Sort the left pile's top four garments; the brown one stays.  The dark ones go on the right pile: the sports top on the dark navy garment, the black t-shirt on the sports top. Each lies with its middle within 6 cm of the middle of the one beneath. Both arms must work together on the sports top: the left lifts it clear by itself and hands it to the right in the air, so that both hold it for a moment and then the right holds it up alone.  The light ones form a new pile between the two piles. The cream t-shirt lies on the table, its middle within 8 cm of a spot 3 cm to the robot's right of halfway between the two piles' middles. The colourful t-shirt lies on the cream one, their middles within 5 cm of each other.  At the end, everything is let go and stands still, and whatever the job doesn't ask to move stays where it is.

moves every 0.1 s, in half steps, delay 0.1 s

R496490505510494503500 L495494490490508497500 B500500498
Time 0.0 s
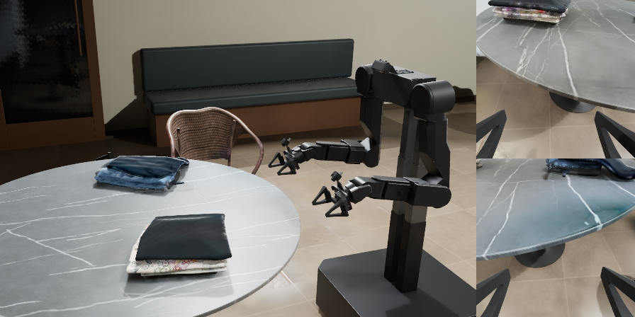C520 R540705770414540469467502595099e650699819 L574700661412536470468501595100e691698687

R495484509517488505500 L488484479483514495500
R485462520534480513492 L484470451465522491491
R478444524545472518492 L474456437453532489492
R471428524546468521488 L472458430450534486490
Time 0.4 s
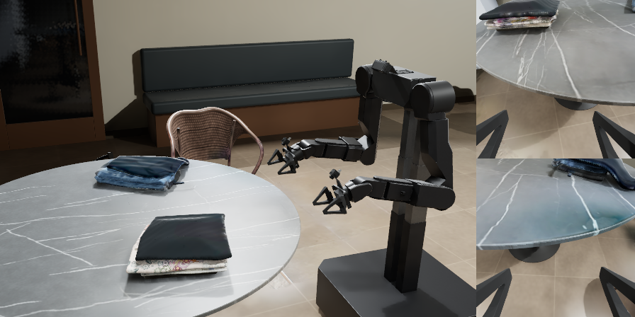C520 R539703772416542467458485589093e646696827 L572696658410536477482517597093e691695677

R473428527546470521493 L472462428450532484495
R474432523548470522489 L471464434450534484490
R476434522548468522493 L471462432450534486494
R476434524546468521489 L473462426450532486491
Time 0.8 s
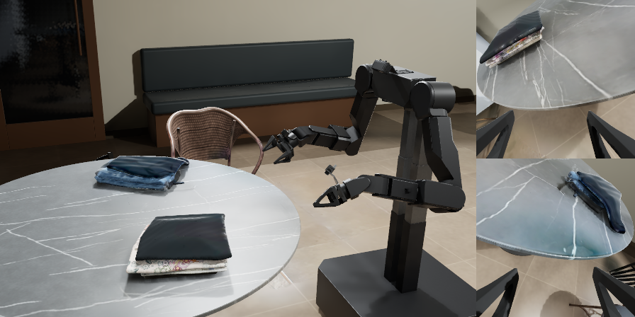C520 R535691777418543462443452567079e632687843 L567689647409540489511550586080e687683652

R475436526548470520493 L474464429450530484494
R476436524548470520490 L473462426452530485490
R476434522548470522494 L472462428452532485494
R476434524548470522489 L474462424450530484491
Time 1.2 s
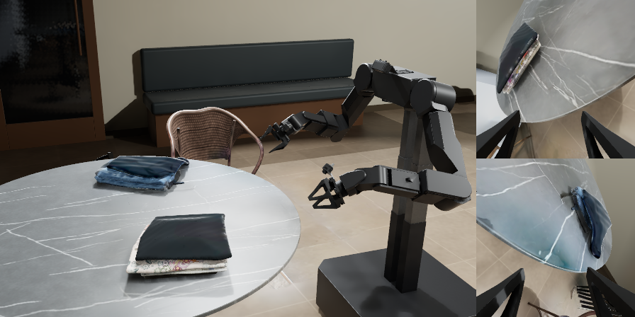C520 R530679782422547459439428533065e619673857 L562682636411546498536573558067e681666633

R476438522546470519493 L476460425452530485495
R475436526546470519489 L475460427454530485491
R477438526546470519494 L478462426454530485494
R481452521537478516493 L481470440464522488494
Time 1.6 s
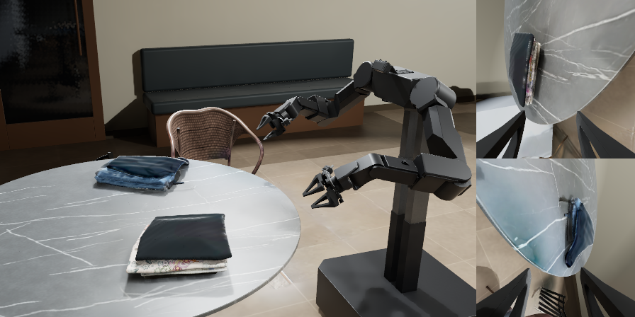C520 R526668786425551458447416493051e607657866 L557675625416555503554582518055e673649622

R485464514526486510500 L488476452473514491500
R496488505513492504500 L494492473485506495500
R497494503 L499500485
R501500504 L501498490
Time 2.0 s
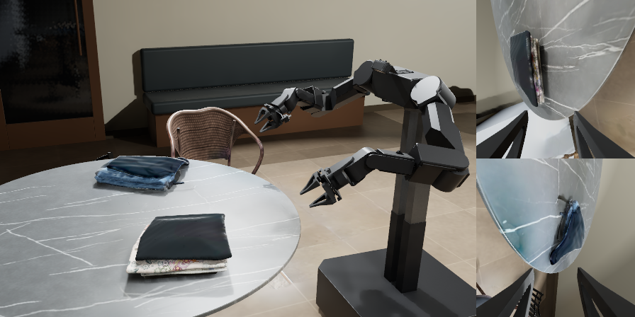C520 R524662788426553459453415475047e603647868 L554671619419559502559581499051e668639619

L501496492
L501498492
L501496492
L500496494
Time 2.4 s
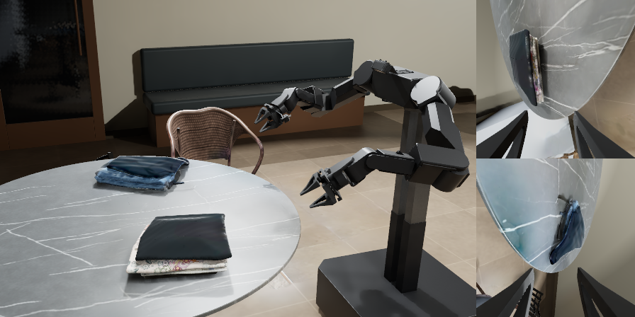C520 R524662788426553459454415474047e603647868 L555672618420560501559580499051e668639619

L499496496
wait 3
B504499500
B509498499
B514497499
B518496500
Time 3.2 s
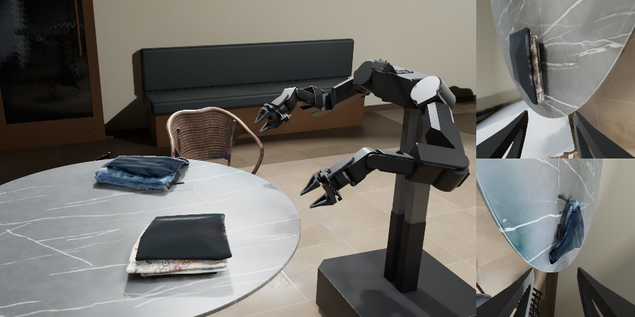C520 R523662788426553459454415474047e602647869 L554671617420559501559580499051e668639619

B521495500
B521495500
B522495500
B521495500
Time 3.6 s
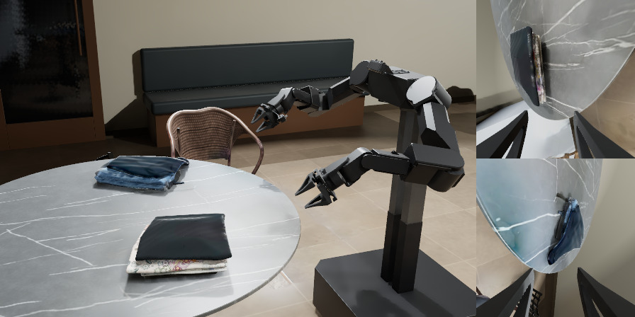C520 R519662788426553459454415474047e598647868 L550671617420559501559580499051e664639618

B521494500
B521494500
B521494500
B522495500
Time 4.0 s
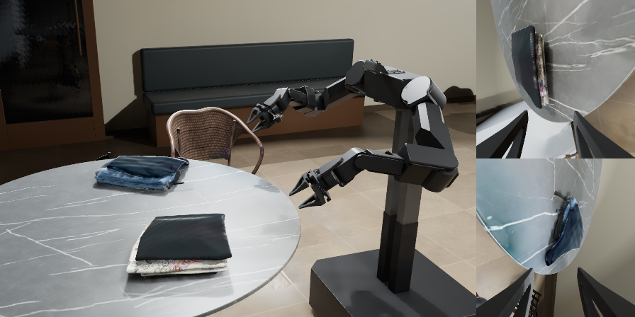C520 R514662787426553459454415474047e593647868 L545671616420559501559580499051e659639617

B522495500
B522495500
B522495500
B521494500
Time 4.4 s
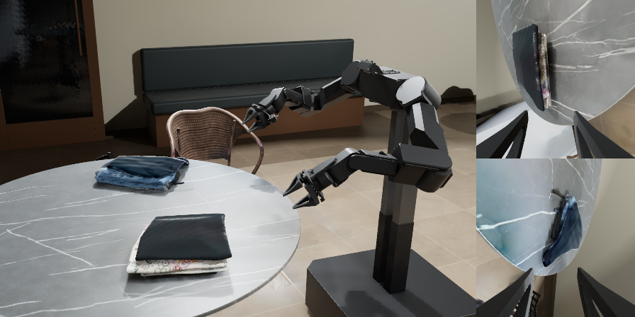C520 R509662787426553459454415474047e588647867 L540671616420559501559580499051e654639617

B521494500
B521494500
B521495500
B521495500
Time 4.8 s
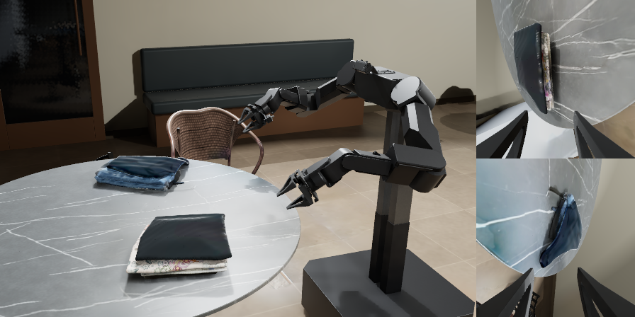C520 R505662786426553459454415474047e584647867 L535671615420559501559580499051e649639617

B522495500
B522495500
B522494500
B522494500
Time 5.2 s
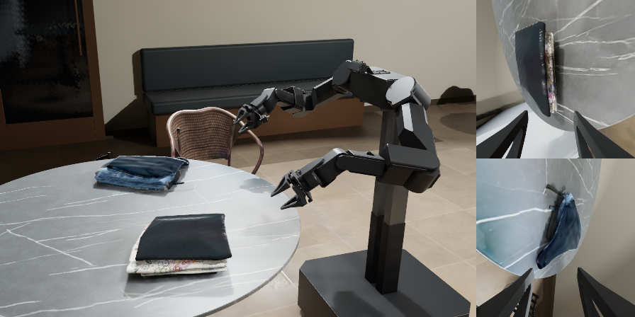C520 R500662786426553459454415474047e579647866 L531671615420559501559580499051e644639616

B521494500
B521495500
B521495500
B521495500
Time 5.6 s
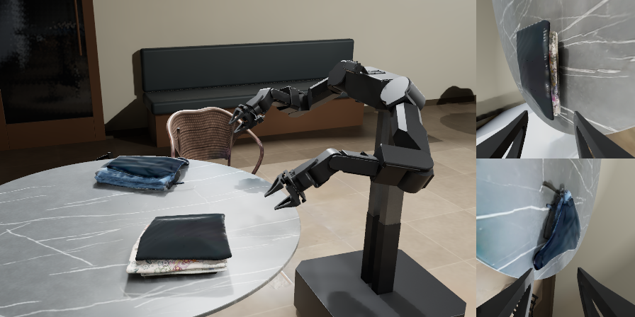C520 R495662785426553459454415474047e574647866 L526671614420559501559580499051e639639616

B521495500
B522494500
B522494500
B522494500
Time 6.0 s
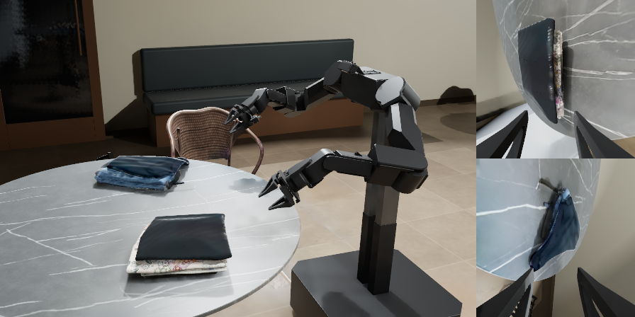C520 R490662785426553459454415474047e569647865 L521671614420559501559580499051e635639615

B521495500
B521495500
B521495500
B521495500
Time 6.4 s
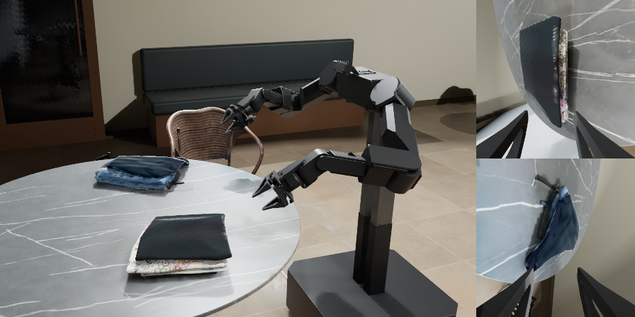C520 R485662784426553459454415474047e564647865 L516671613420559501559580499051e630639615

B521494500
B522494500
B522494500
B517496500
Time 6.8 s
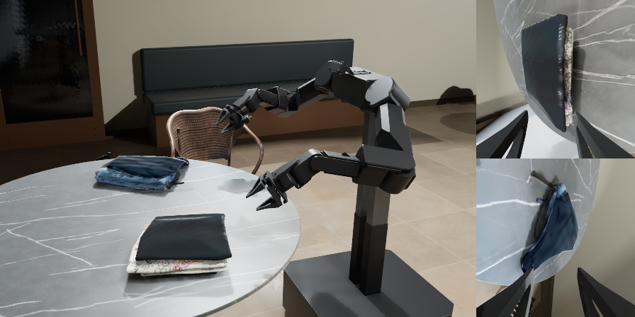C520 R480662784426553459454415474047e560647864 L511671613420559501559580499051e625639614

B512497500
B507498500
hold
hold
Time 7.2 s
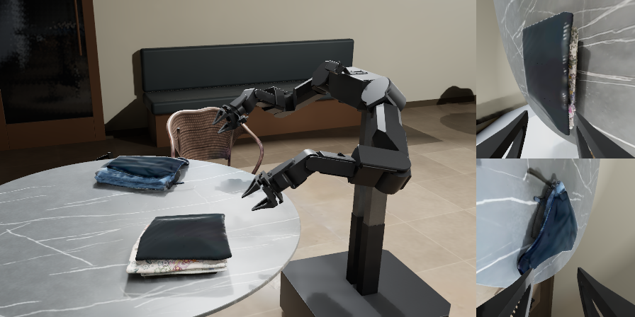C520 R478662784426553459454415474047e557647864 L508671612420559501559580499051e622639614

hold
L485514493502496494500
L471530485501492490500
L447548475502486486500
L430570488506486481500
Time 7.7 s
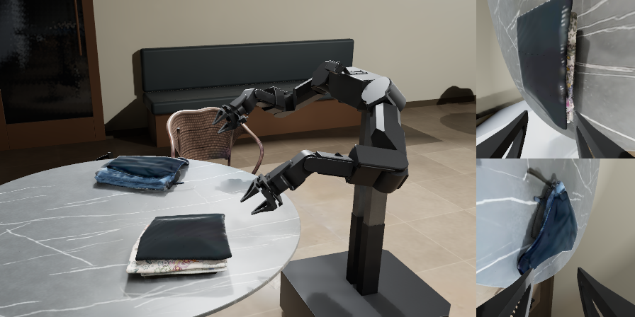C520 R478662783426553459454415474047e557647864 L507674607423563496563578501051e618638614

L433568493505488483500
L447556489504490489500
L461542490502494494500
L467538498
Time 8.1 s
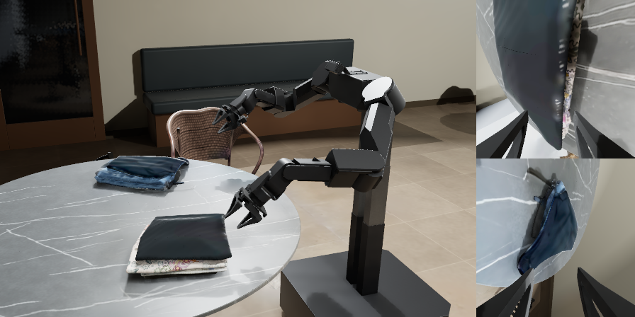C520 R478662784426553459454415474047e557647864 L496685604429570492570571508051e603640619

L468534507
L467532511
L476520511503500499460
L486508512501500498460
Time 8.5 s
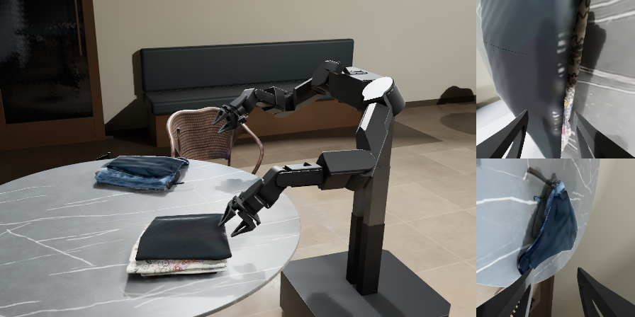C520 R478662784426553459454415474047e557647864 L491690603430571491570571509043e597641621

L492500512500502500464
L491500514500502500485
L489498513501502503492
L489498513501504503492
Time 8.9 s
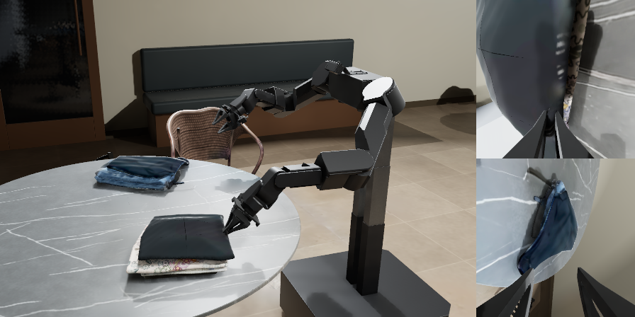C520 R478662784426553459454415474047e557647864 L491691603431572491571570509009e596641622

L489498513501502503492
L493482508499500504492
L496464507499502508492
L497434503500502515492
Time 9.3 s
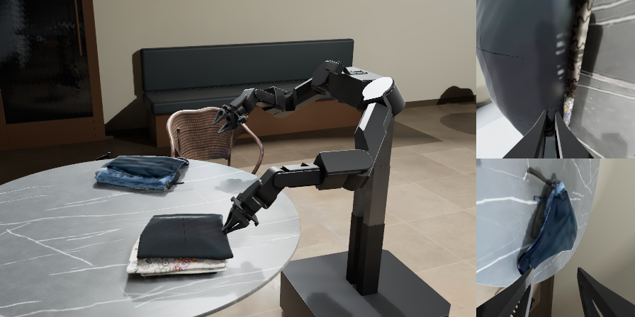C520 R478662784426553459454415474047e557647864 L490691604431571490571570509009e596641622

L498414499498502518492
L506418489499500516492
L511430478498498514492
L509454484497498510492
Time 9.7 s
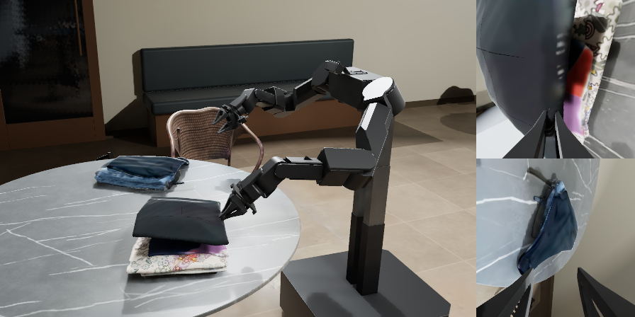C520 R478662784426553459454415474047e557647864 L488680607425565492565576507009e598640621

L506470489500500506492
L507482492
L509486486
L509486486
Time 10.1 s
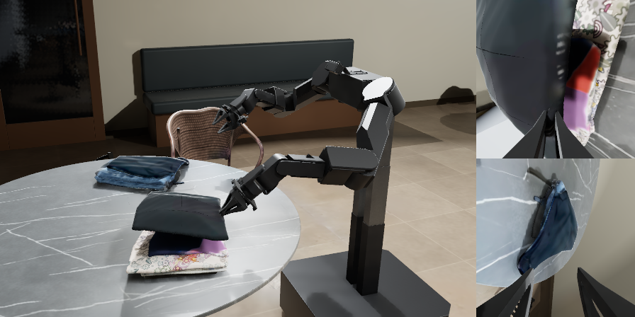C520 R478662784426553459454415474047e557647864 L488677607423564492563577507009e599640620

L509486484
L506488487
L504492493
L500496500
